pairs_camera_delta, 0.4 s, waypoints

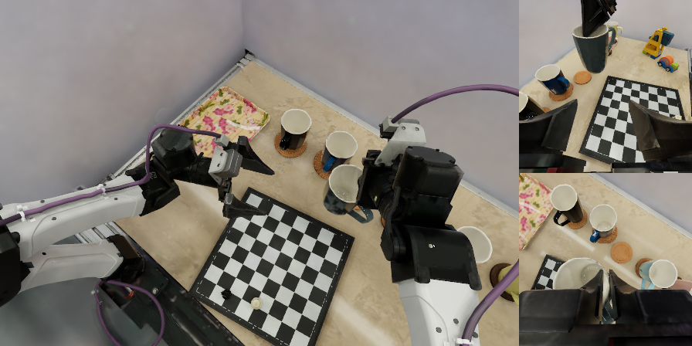R 213 14 564, 5 -45 89, 100 5 -3, 11. L 11 37 592, 98 21 0, -19 89 -41, 88. Camera 762, -1 -42 -91

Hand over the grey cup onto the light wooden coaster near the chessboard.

R: position x=+44 y=-17 z=+4 rotation rx=+3.1 ry=+11.7 rz=+24.0 grip=-11 | L: position x=+0 y=+0 z=-2 rotation rx=+0.0 ry=+0.3 rz=+0.2 grip=+1
